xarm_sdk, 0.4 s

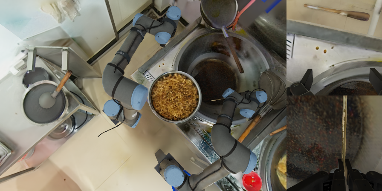R 715 -235 2, -14 31 -94, -56 -81 -18, 5. L 595 371 267, 1 0 -100, 98 19 1, 87. Camera 60 48 1380, 13 14 -98, 73 -69 0
right.set_servo_cartesian([714.6, -235.3, 1.9, -169.2, 16.5, -31.7])
right.set_gripper_position(46)
left.set_servo_cartesian([594.6, 371.0, 267.2, 179.6, 0.3, 101.0])
left.set_gripper_position(846)

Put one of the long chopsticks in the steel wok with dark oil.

right.set_servo_cartesian([774.1, -166.1, -128.8, -169.9, 9.0, -18.4])
right.set_gripper_position(3)
left.set_servo_cartesian([594.6, 371.1, 267.1, 179.7, 0.3, 101.0])
left.set_gripper_position(850)
